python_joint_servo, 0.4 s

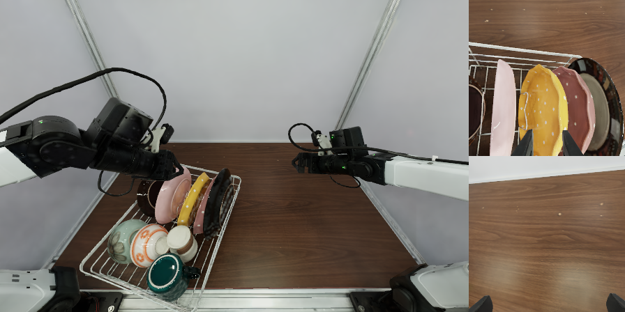R joints 21 80 51 -10 -1 16, 382 -258 162, 73 28 -62, 18 -96 -22, 93. L joints -47 72 74 -50 -6 -33, 246 163 257, 53 -41 -74, -29 -91 30, 24. Camera -87 6 582, 77 0 -63, 0 -100 0
right.servo_j([0.360, 1.399, 0.895, -0.173, -0.010, 0.282])
right.gripper.move(0.093)
left.servo_j([-0.828, 1.252, 1.285, -0.877, -0.112, -0.574])
left.gripper.move(0.024)

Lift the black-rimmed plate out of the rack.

left.servo_j([-0.942, 1.259, 1.292, -0.849, -0.026, -0.649])
